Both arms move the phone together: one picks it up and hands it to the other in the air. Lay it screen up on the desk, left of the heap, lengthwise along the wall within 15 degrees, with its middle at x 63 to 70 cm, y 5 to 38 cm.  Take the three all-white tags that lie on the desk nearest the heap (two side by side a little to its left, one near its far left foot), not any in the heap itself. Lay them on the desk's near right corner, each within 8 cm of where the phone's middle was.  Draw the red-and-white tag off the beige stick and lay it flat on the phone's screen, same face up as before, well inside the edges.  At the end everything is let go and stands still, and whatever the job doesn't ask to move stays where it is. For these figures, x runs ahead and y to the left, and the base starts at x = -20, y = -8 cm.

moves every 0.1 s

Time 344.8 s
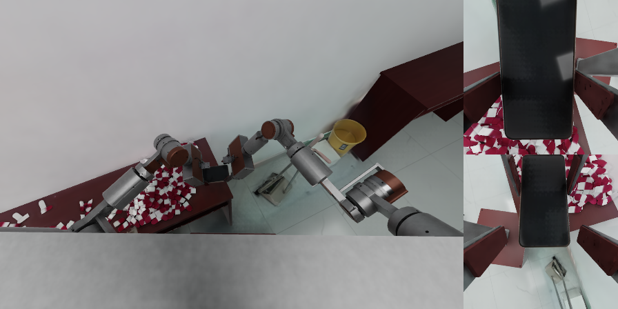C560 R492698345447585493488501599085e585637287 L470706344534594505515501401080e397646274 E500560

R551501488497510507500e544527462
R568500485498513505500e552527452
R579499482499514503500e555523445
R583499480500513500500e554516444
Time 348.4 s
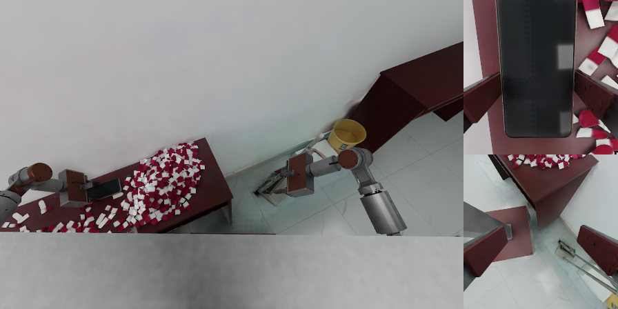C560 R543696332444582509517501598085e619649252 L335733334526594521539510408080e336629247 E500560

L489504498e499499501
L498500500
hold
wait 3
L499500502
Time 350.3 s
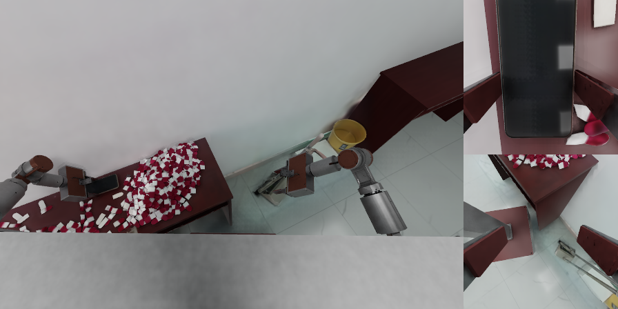C560 R543696332444582509518501598085e619649252 L327740343525594522539510409080e339628263 E500560

L501503502
L500502501
hold
hold
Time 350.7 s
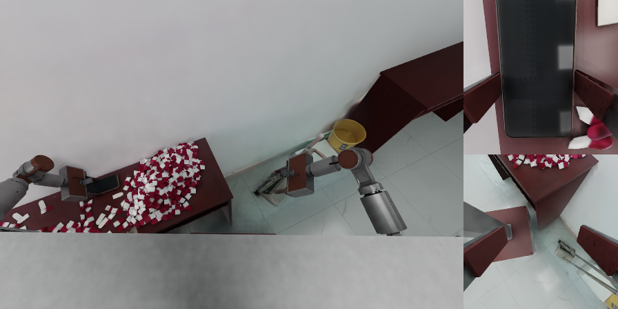C560 R543696332444582509518501598085e619649252 L327741343525594522539510409080e340628264 E500560

hold
L501500500500499500514
L500500500500499500505
hold
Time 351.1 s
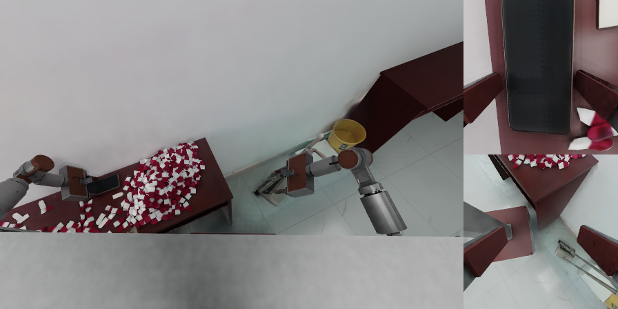C560 R543696332444582509518501598085e619649252 L328740344525594522540511409087e340628264 E500560

hold
hold
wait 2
L500498500
L500497500
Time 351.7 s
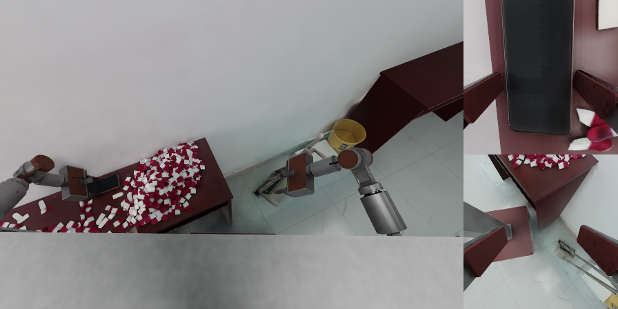C560 R543696332444582509518501598085e619649252 L328740344525594522540511409085e340628263 E500560

L500493499
L501490499
L501489496500500500460
L501488495500500500460
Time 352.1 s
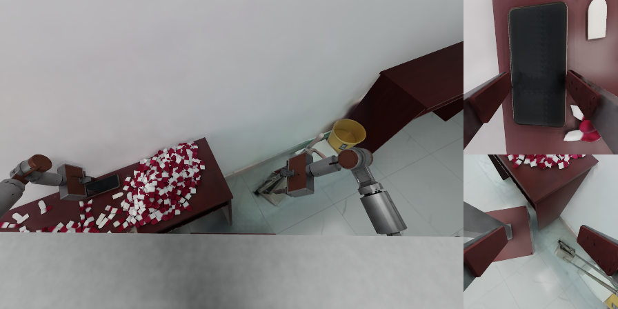C560 R543696332444582509518501598085e619649252 L329736343526594523540511409057e338627259 E500560

L501490494500500500478
L502492494500500500493
L502494495
L500496497
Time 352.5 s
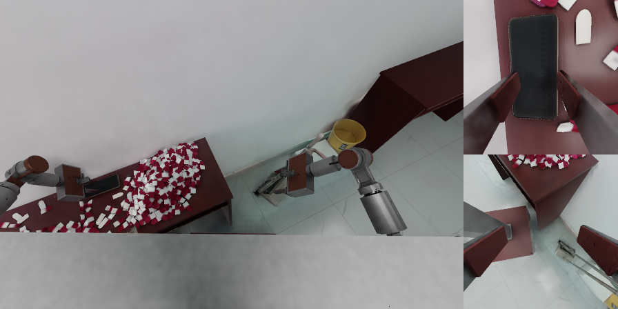C560 R543696332444582509518501598085e619649252 L330733341526594523540511409044e336627255 E500560

L500498498
hold
hold
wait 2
L504500501e504503500
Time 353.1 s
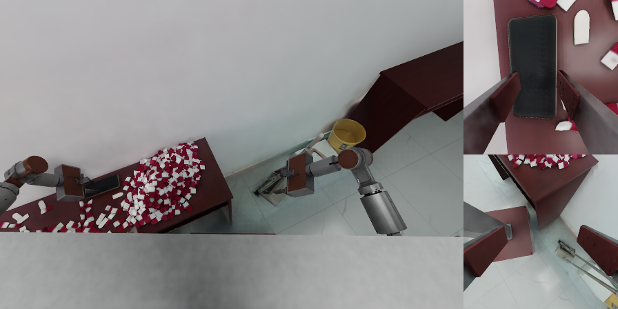C560 R543696332444582509518501598085e619649252 L330732341525594523540511409043e337628253 E500560

L516501505501496498500e514512495
L529501507503492495500e528523488
L534500504503488494500e541531482
L531500497502482495500e552534477
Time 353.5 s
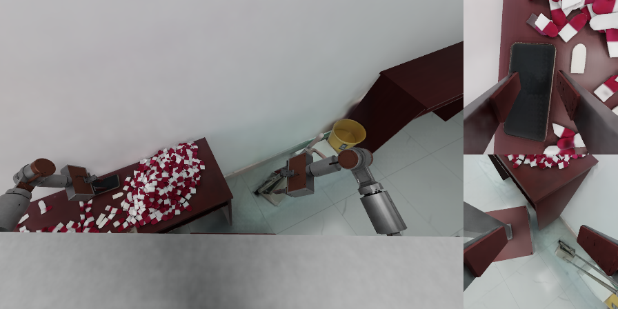C560 R543696332444582509518501598085e619649252 L339732343528592529551511415043e347636250 E500560

L524501486501478495500e561534472
L514503470499475496500e567529471
L505505456496473497500e569523471
L500507445494473498500e565516473
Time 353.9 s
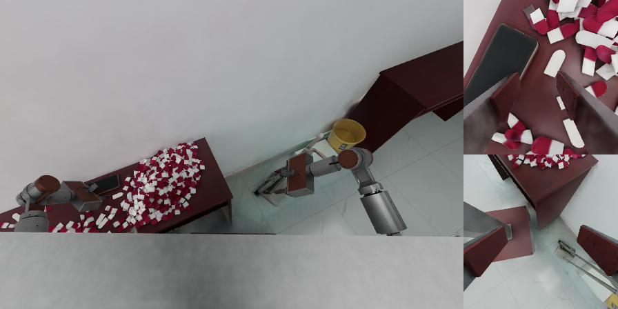C560 R543696332444582509518501598085e619649252 L344733329519591537583505444043e377649237 E500560

L499508441493475499500e557509476
L499507447493480499500e545504482
L500504466496489499500e527501490
L501501488499496500500e510500496
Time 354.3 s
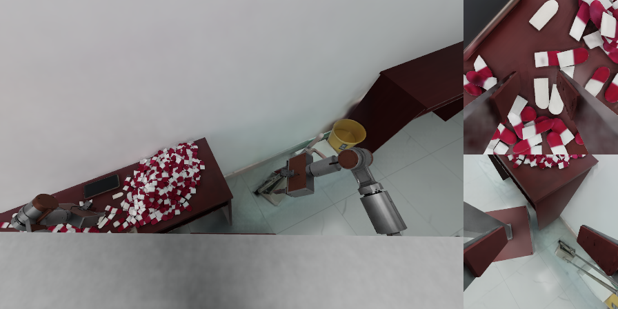C560 R543696332444582509518501598085e619649252 L343735311511594533594501466043e393651230 E500560

hold
hold
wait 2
L501505501e501500502
L502515504500497500500e504500506
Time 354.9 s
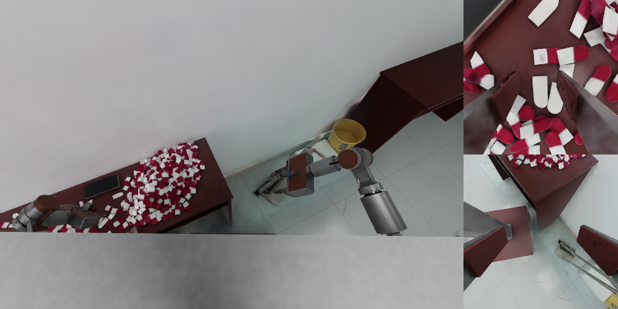C560 R543696332444582509518501598085e619649252 L343736310511594533594501467043e394652230 E500560

L503516504500496500500e505500506
L502507502e503500503
hold
hold
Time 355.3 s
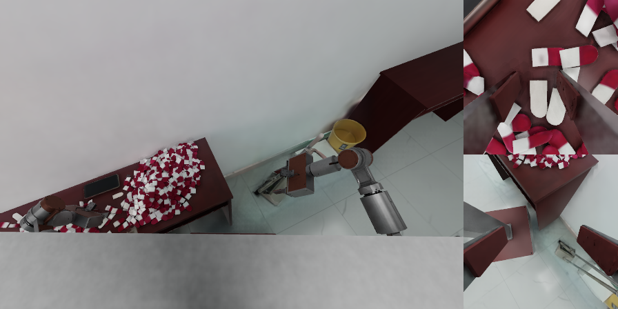C560 R543696332444582509518501598085e619649252 L344740311510594534595501470043e395652231 E500560

hold
hold
L500500500500500500490
L500500501500500500490
L500501501
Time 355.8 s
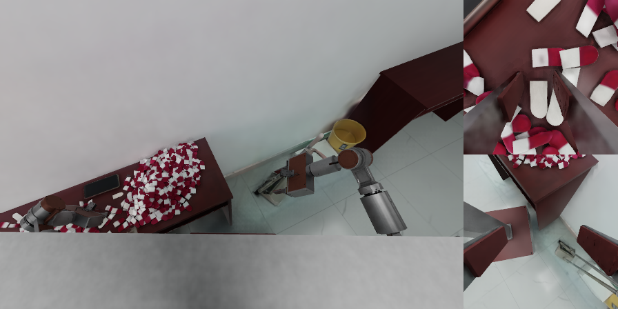C560 R543696332444582509518501598085e619649252 L344740311510594534595501470034e395652231 E500560

L500502501
hold
L500501501
L499502501
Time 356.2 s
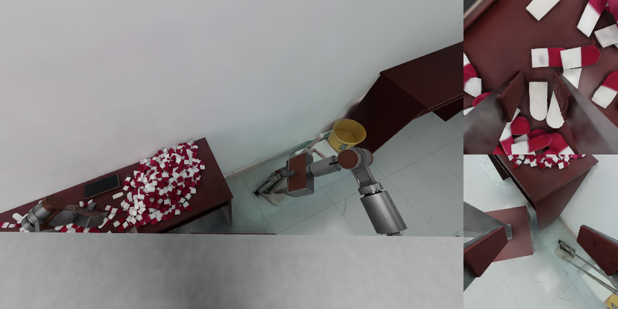C560 R543696332444582509518501598085e619649252 L344741312510594534596501470034e395652232 E500560

L499502501499499500500
hold
L500501501
L500502500
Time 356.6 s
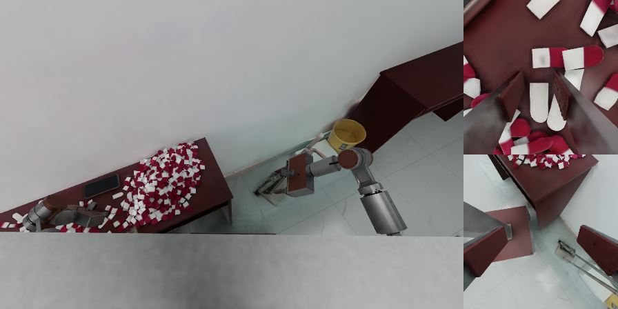C560 R543696332444582509518501598085e619649252 L344742312509594533596501471034e395652232 E500560

hold
L500501500
hold
hold
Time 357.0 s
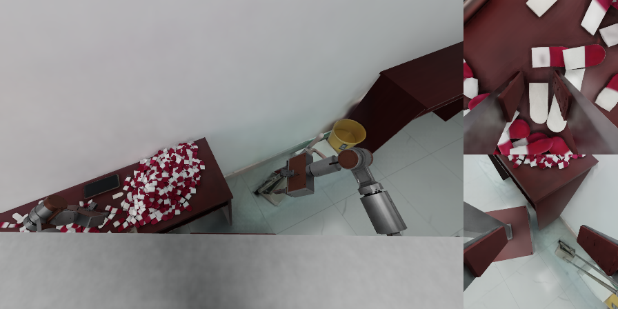C560 R543696332444582509518501598085e619649252 L344742312509594533596500471034e395652232 E500560

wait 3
L500500501500500500495
L500500500500500500495
L500500500500500500495
L500500500500500500495
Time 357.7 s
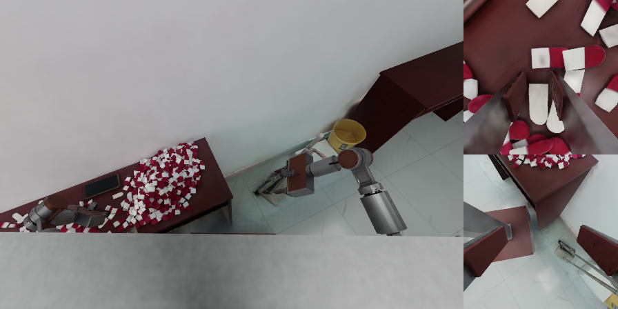C560 R543696332444582509518501598085e619649252 L344742312510594533596500471027e395652233 E500560

L500500500500500500495
L500500500500500500495
L500500500500500500495
L500500500500500500495
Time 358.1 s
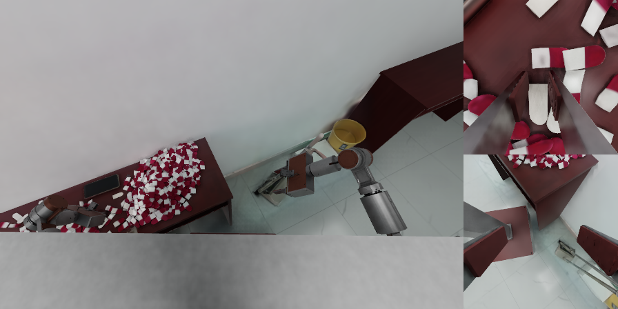C560 R543696332444582509518501598085e619649252 L344742312510594533596500471022e395652233 E500560

L500500500500500500495
L500500500500500500495
L500500500500500500495
L500498500500500500508
L500496500
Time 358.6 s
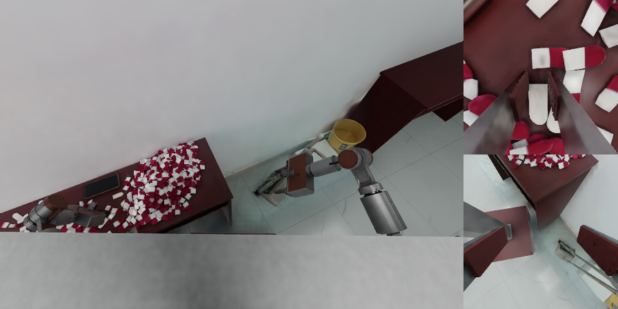C560 R543696332444582509518501598085e619649252 L344742312510594533596500471022e395652233 E500560

L500492500
L500489499
L500489500
L501489500
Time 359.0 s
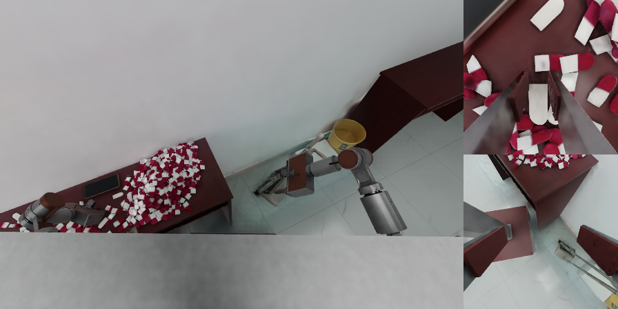C560 R543696332444582509518501598085e619649252 L344737313509594533596501471022e395652232 E500560

L500491499
L500495499
L500498500
hold
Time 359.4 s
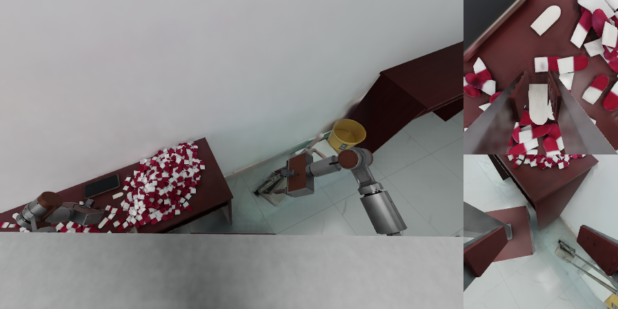C560 R543696332444582509518501598085e619649252 L344735313509594533596501470022e396652232 E500560

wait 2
L509498504500502499500e502500500
L533493514499506498500e507500502
L561485525497510497500e515501504
L581476531497512496500e520501507
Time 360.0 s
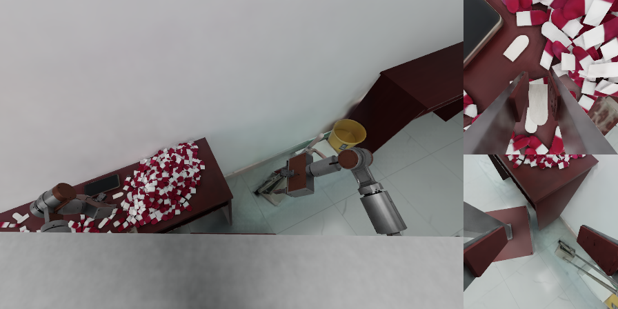C560 R543696332444582509518501598085e619649252 L363730320516594529592496461022e400652233 E500560

L591468532498513496500e524501508
L592462528499513496500e525500508
L582460522500511497500e524499508
L564466515501508498500e520499506
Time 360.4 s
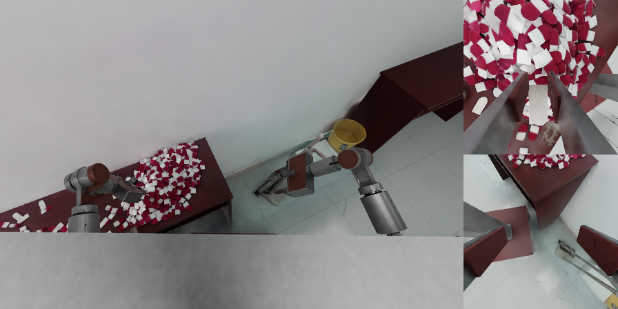C560 R543696332444582509518501598085e619649252 L400715331526594524584491446022e409652236 E500560

L538478508501504499500e512499503
L514492502e504499501
L502499500
L500500500
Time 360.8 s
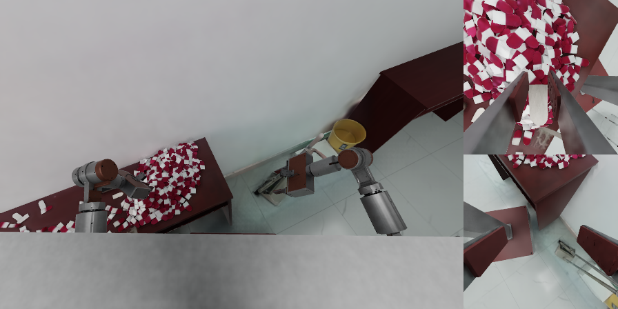C560 R543696332444582509518501598085e619649252 L407711332527593524582491443022e412652237 E500560

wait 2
L506502503e500500502
L523509510499501499500e502500507
L545518518498503499500e504500513
L564523525498504499500e506499518
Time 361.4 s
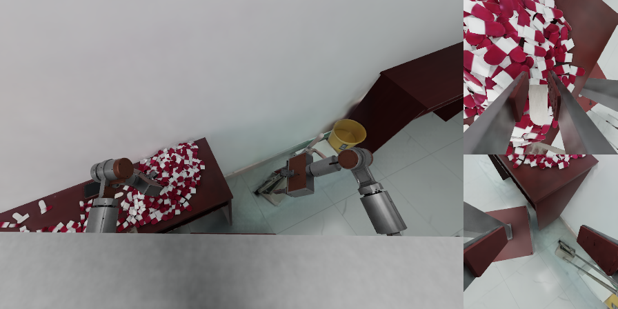C560 R543696332444582509518501598085e619649252 L420717337528594521581489442022e413652241 E500560

L579525525499505500500e509498522
L589525521500507501500e511497524
L593525515501508502500e512496526
L591522509503509503500e513495526
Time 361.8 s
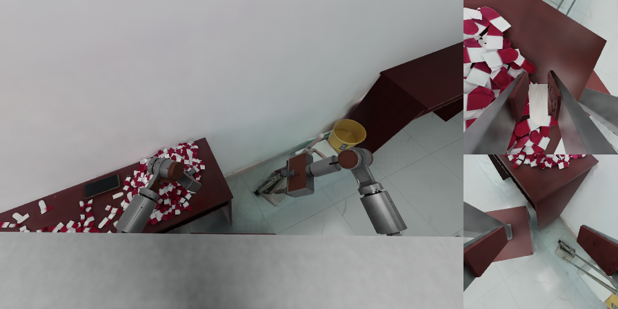C560 R543696332444582509518501598085e619649252 L454727344529594518576489437022e417651250 E500560

L584519502504510504500e514494524
L572516498505509504500e513494522
L558513496506508503500e510494518
L541509495505507502500e508495513
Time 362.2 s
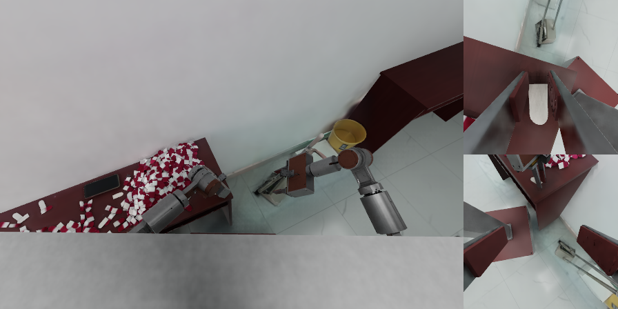C560 R543696332444582509518501598085e619649252 L488735343526594522567498426022e423648259 E500560

L522505497502505501500e505497508
L508501499e503498504
hold
hold
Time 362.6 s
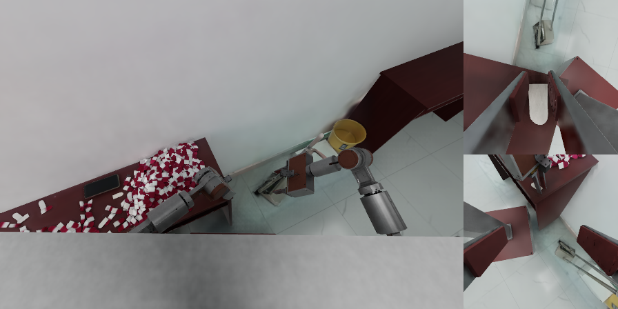C560 R543696332444582509518501598085e619649252 L492736342526594522564500424022e424648261 E500560

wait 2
L500501500
L498503500
L497505499501499501500
L496507499e480502512
L496509498e476501517
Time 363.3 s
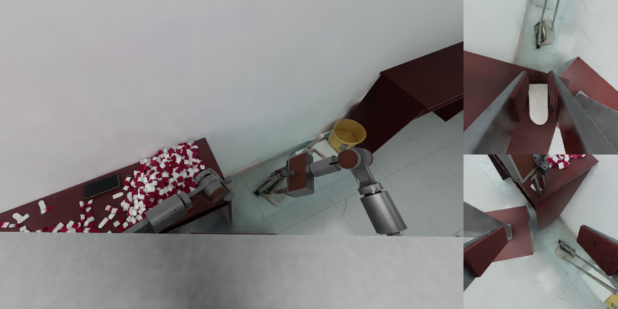C560 R543696332444582509518501598085e619649252 L492738342526594523566500425022e421648263 E500560

L495509501
L498505500
L499503500
L500503500e489498512
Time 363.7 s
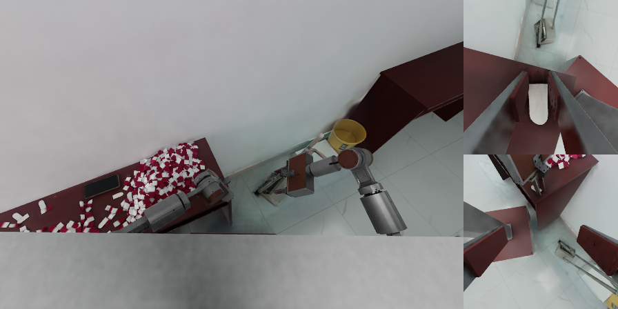C560 R543696332444582509518501598085e619649252 L491741342526594523565501424022e418648265 E500560

L500503500e486498514
L498502501
hold
hold
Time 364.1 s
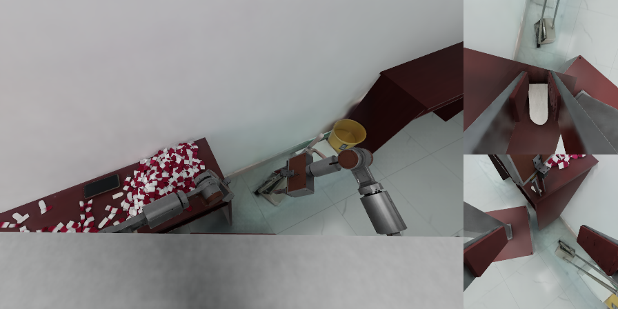C560 R543696332444582509518501598085e619649252 L491741342526594523565501424022e415647269 E500560

L500500500500500500514
L500500501500500500508
hold
hold
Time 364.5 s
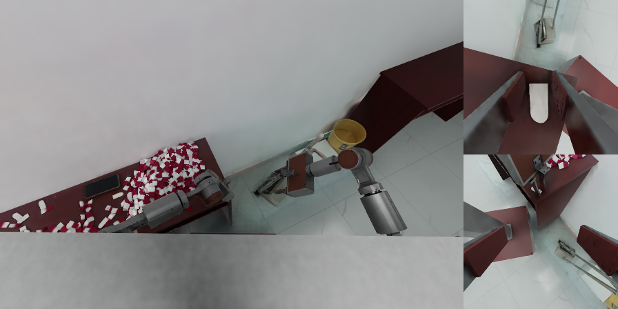C560 R543696332444582509518501598085e619649252 L491741342526594523565501424031e415647269 E500560

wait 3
L500498500
L500497500
L500493500500500500512e491499505
L500490500500500500512e490499506
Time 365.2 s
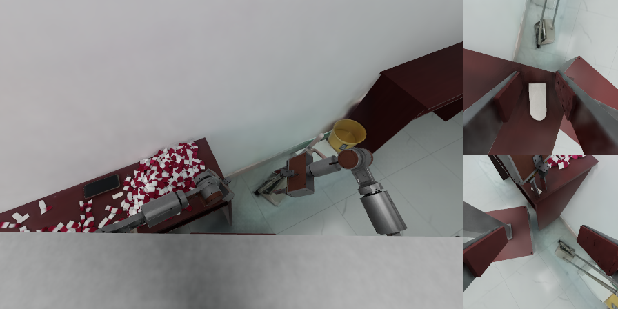C560 R543696332444582509518501598085e619649252 L491739342526594523565501424040e413647270 E500560

L499489501
L499489500
L500492500
L500495500
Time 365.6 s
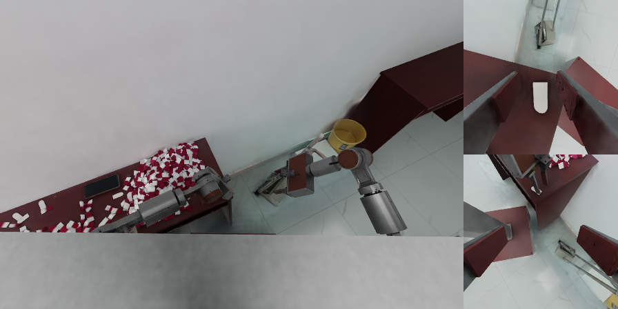C560 R543696332444582509518501598085e619649252 L491735342526594524565501424042e412647270 E500560

L500498500
hold
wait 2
L495500498499499499500e495501497
L483501495498497497500e485505489
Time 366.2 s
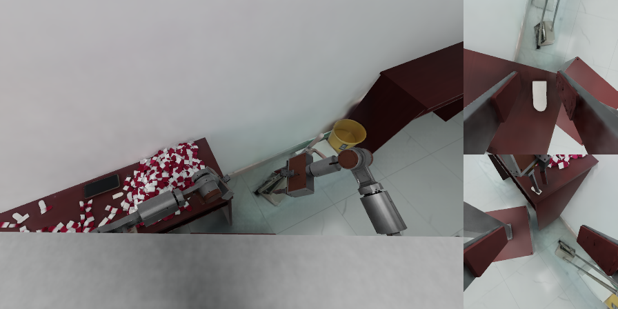C560 R543696332444582509518501598085e619649252 L490735342527593523566499425042e409648268 E500560

L467502492497495494500e473509479
L450500491496492492500e461510470
L436496491497490492500e453508463
L425488493499490492500e447505458
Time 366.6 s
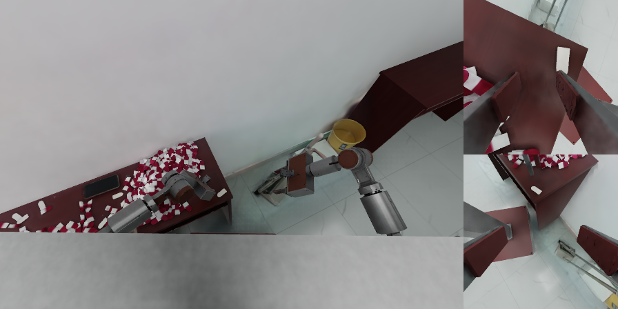C560 R543696332444582509518501598085e619649252 L466732339535591523574488434042e392651255 E500560

L416478495502491493500e444500455
L414468496505492494500e444494454
L419461497507495496500e447489457
L429457497508497498500e453486463
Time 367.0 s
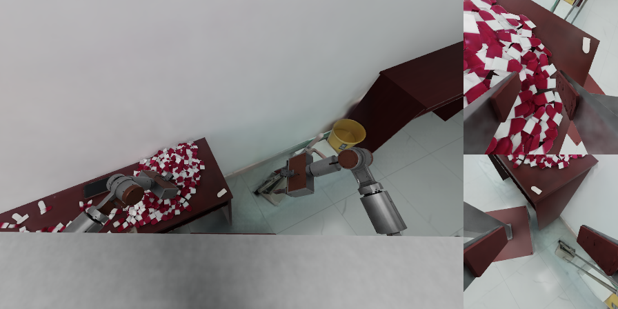C560 R543696332444582509518501598085e619649252 L431717339540585535579487440042e370649238 E500560

L443458496508498499500e461485469
L459466496506500500500e471487477
L477479497504500501500e484492488
L492492499e494497495
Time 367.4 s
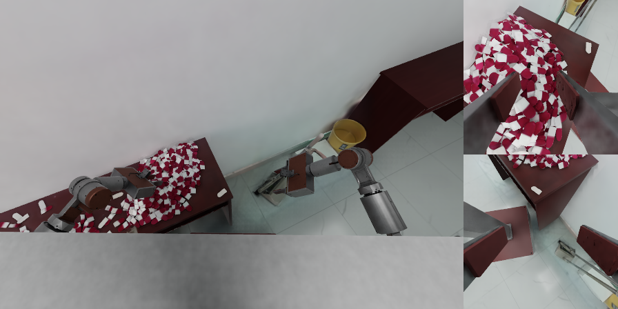C560 R543696332444582509517501598085e619649252 L416704338540582542580492440042e358644229 E500560

hold
hold
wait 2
L483515489497500501500e490494493
L438548461493497505500e469480473
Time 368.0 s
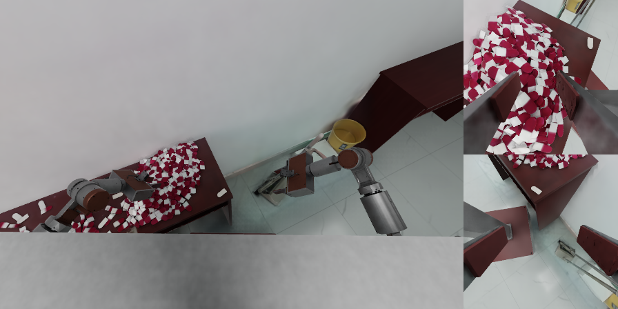C560 R543696332444582509518501598085e619649252 L414706336539582541579492440042e357643228 E500560

L386572431489494509500e451462455
L356569415489493512500e445449453
L415534450494495508500e469468474
L427519459496496508500e475472483
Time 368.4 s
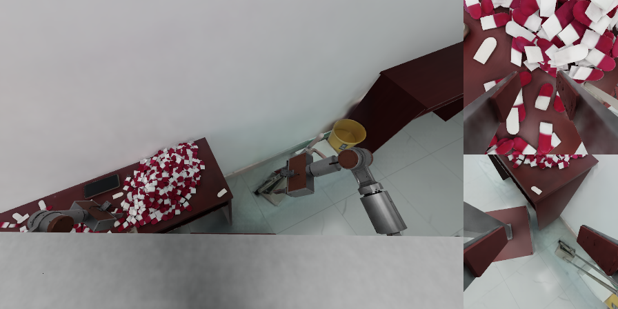C560 R544696332444582510518501598085e619649252 L363732308522592532586497448042e337627211 E500560

L424514462497497508500e476471485
L461505480498498504500e488485493
L494501496
hold
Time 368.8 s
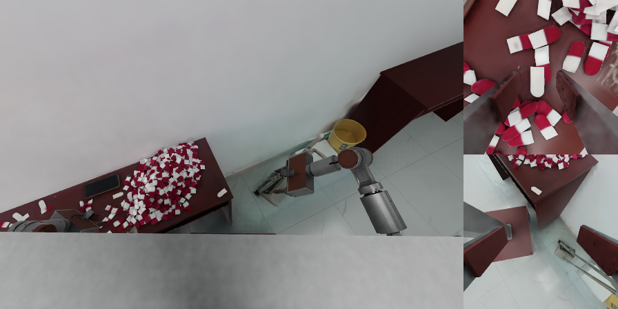C560 R543696332444582510517501598085e619649252 L348735301516594531587501451042e332620208 E500560

hold
hold
L499505497e500500501
L494514492e499500502
L493516491500501500500e499500502
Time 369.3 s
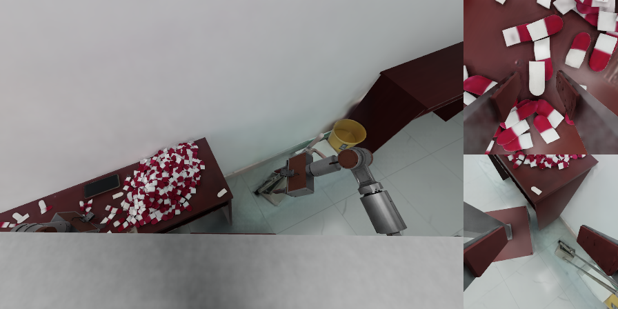C560 R543696332444582510517501598085e619649252 L347738299517594531587501450042e332620208 E500560

L497508496e500500502
hold
hold
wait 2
L500500501500500500495
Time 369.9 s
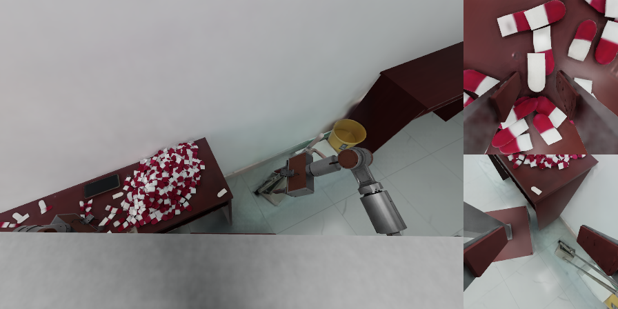C560 R543696332444582510517501598085e619649252 L346740298517594530587501450041e332620209 E500560

L500500501500500500495
L499500502
L500500502
hold
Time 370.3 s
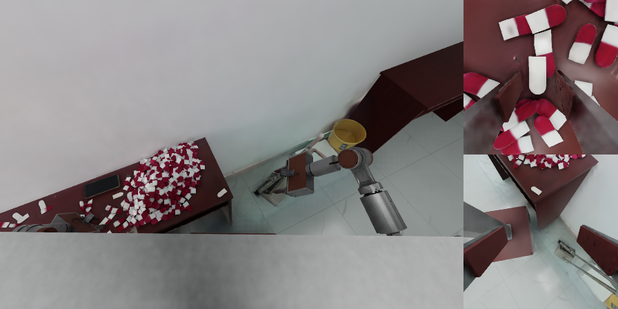C560 R543696332444582510517501598085e619649252 L347740299517594531587501450038e332621209 E500560

L500501501
L500502501
L500502501
hold
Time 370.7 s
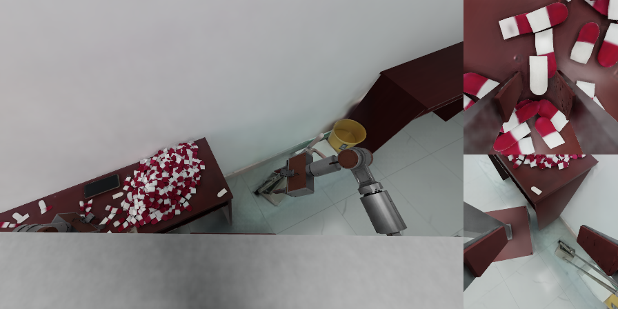C560 R543696332444582510517501598085e619649252 L346740299517594530587501450038e332621210 E500560

L500501501
L500502501
L500502501
L500502501
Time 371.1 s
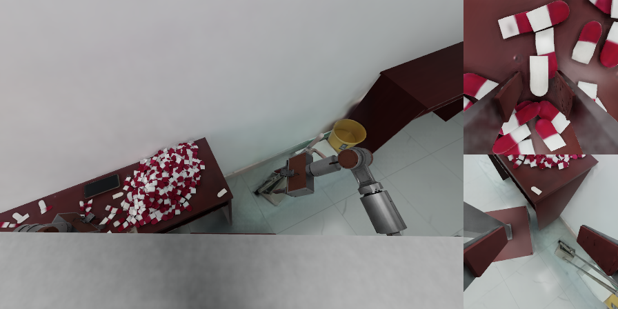C560 R543696332444582510517501598085e619649252 L346741300517594530587501450038e332621210 E500560

hold
L500502500
hold
hold
